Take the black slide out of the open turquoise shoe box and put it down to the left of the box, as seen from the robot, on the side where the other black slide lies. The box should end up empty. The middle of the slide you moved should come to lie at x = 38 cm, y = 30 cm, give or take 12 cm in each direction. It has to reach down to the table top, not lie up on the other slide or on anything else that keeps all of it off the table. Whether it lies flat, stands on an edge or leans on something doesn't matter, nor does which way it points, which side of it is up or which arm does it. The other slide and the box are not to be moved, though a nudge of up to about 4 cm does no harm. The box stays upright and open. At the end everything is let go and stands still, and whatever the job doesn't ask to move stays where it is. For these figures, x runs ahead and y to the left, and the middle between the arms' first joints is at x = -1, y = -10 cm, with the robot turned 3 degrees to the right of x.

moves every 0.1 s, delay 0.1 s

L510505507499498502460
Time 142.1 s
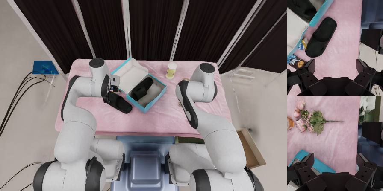C561 R574727364498600503492503400085e568645243 L448727370499600502497502400085e444644251

L520511514498496504460
L535518524496493506460
L541520529495491507460
L544520531495491508468
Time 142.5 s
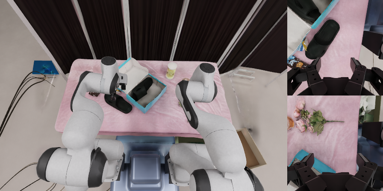C561 R574727364498600503492503400085e568645243 L458733376493600498505498400057e446641262

L543520531495491508478
L542521531495491508488
L541521531495491508500
L542520531495491508500
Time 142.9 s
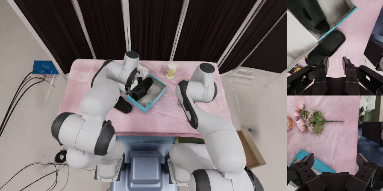C561 R574727364498600503492503400085e568645243 L477743388482598489519493402030e451637289

L542519530495491508500
L542521530495491509500
L542524530495491509500
L540527528495491508500
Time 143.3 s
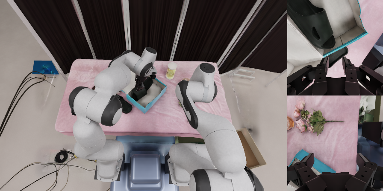C561 R574727364498600503492503400085e568645243 L494752400473594480533489406030e456644317

L537528528495491508500
L531525524496492507500
L528522520496493506500
L519515514498495505500
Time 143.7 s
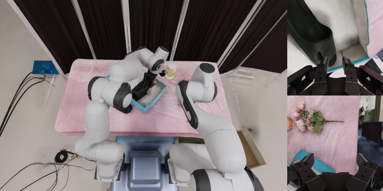C561 R574727364498600503492503400085e568645243 L509765410467590470546487412030e465660339

L514510512498497504500
L507505506
L502501502
hold
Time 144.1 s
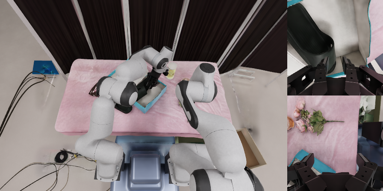C561 R574727364498600503492503400085e568645243 L514769413464587467550487414030e470669346

hold
hold
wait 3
L501509501
L502519502501499501500
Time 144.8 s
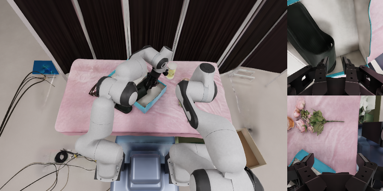C561 R574727364498600503492503400085e568645243 L514769413464587467550487414030e470669346

L502527503
L502527502
L501523502
L500522502501499501500
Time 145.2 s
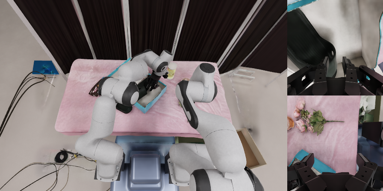C561 R574727364498600503492503400085e568645243 L515779414464587467550488414030e471673348

L497522499
L495518497
L494513497
L497506499
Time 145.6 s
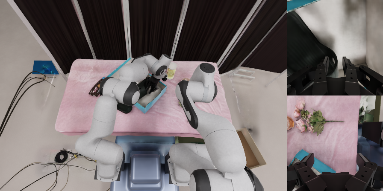C561 R574727364498600503492503400085e568645243 L514787413464587467551489415030e472675350

L497504498
L497505497
L495507497
L495507498
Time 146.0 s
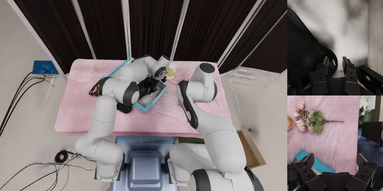C561 R574727364498600503492503400085e568645243 L512790412464587467551489415030e471675350

L496505498
L496505497
L497504498
L498502500
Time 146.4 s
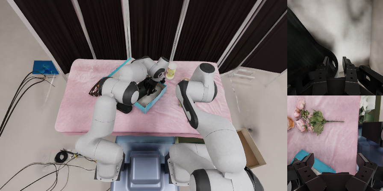C561 R574727364498600503492503400085e568645243 L511792411464587467551489415030e471675350

hold
hold
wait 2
L500500500500500500470
L500500500500500500470
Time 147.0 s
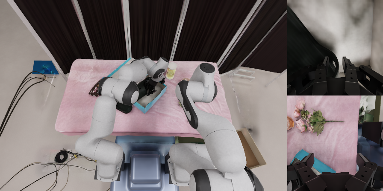C561 R574727364498600503492503400085e568645243 L511792411464587467551489415028e471675350

L500500500500500500474
L500500500500500500484
L500501499500500500492
L500501499500500500492
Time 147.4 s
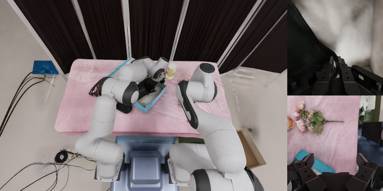C561 R574727364498600503492503400085e568645243 L511792411464587467551490415008e471674350

L500501500500500500492
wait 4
L501488499
L502476499
L502460498
L502453497
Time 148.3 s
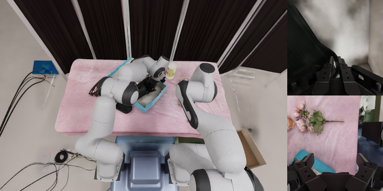C561 R574727364498600503492503400085e568645243 L511786411463587468551490415008e470672348

L502454496
L503456496
L503458497
L503459497
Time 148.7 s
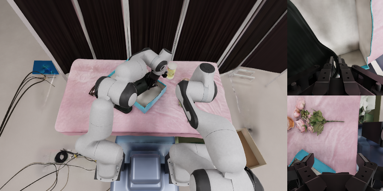C561 R574727364498600503492503400085e568645243 L512768410463587468551490415008e469665343

L502466498
L502472498
L501486498
L501495498
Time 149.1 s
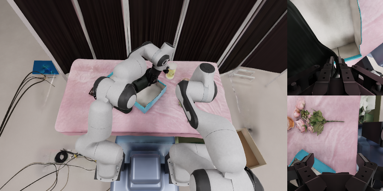C561 R574727364498600503492503400085e568645243 L513755409463587468551490415008e469661340

hold
hold
L501498500
L501498499
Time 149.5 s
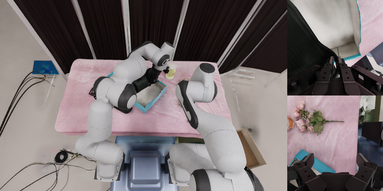C561 R574727364498600503492503400085e568645243 L513755409463587468551490415008e469661339

L500498499
hold
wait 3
L489498489497502498492
L479496478494505496492
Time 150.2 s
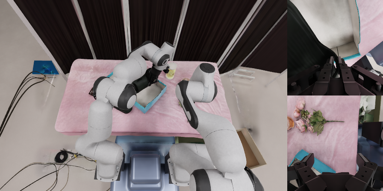C561 R574727364498600503492503400085e568645243 L513755408464587467550488414008e468660338

L464494467491507494492
L458494464490509493492
L453495464490509493492
L453495466490509493492
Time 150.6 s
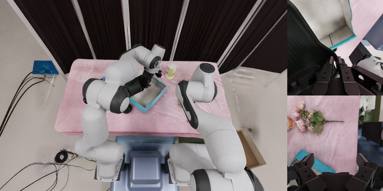C561 R574727364498600503492503400085e568645243 L497752395466584458539472412008e460651329

L451496469490509493492
L450497471489509493492
L448498474489509493492
L447499475489509493492
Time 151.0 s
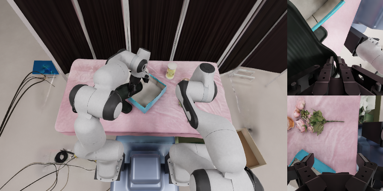C561 R574727364498600503492503400085e568645243 L476750382469580449523454414008e454644318

L446501478490509493492
L445502480490510493492
L444505482490510493492
L444506483489510494492
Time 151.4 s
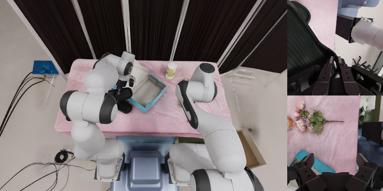C561 R574727364498600503492503400085e568645243 L453751373470575441505439421008e449641312

L444511485489510494492
L445514487489509494492
L447521490490509493492
L447526491490510493492
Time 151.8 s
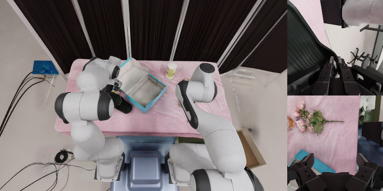C561 R574727364498600503492503400085e568645243 L429755366468567433488427433008e445642314

L452533493489510494492
L456538494489510494492
L467543498492507495492
L474543499496505497492
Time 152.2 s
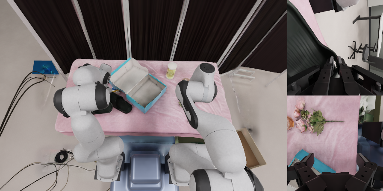C561 R574727364498600503492503400085e568645243 L410770362465559427473419448008e439647325

L485534500498503499492
L491528501
L495518502
L496513502
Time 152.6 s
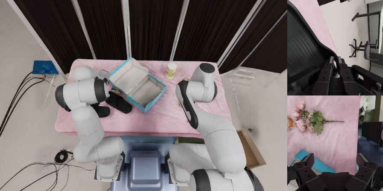C561 R574727364498600503492503400085e568645243 L404784361464558426469418451008e436653334

L497510501
L498510502
L498507502
L499503502
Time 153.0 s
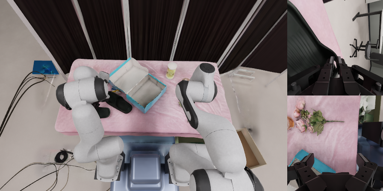C561 R574727364498600503492503400085e568645243 L403788361464558426469418451008e435655336

L499500502
hold
hold
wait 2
L500500500500500500526
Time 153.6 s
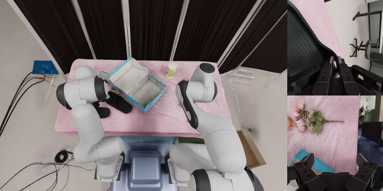C561 R574727364498600503492503400085e568645243 L403788362464558427469418451008e435655337

L500500500500500500526
L500500500500500500524
L500500500500500500515
L500500500500500500506
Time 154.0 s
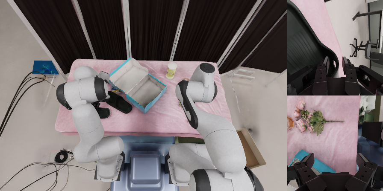C561 R574727364498600503492503400085e568645243 L403788362464558427469418451031e435655337

hold
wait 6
L507492506
L515483513
L521471517
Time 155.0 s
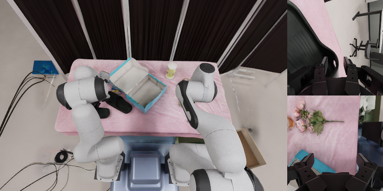C561 R574727364498600503492503400085e568645243 L404786363464558427469418451034e435655336

L520466516
L513463509
L508462506
L507460503
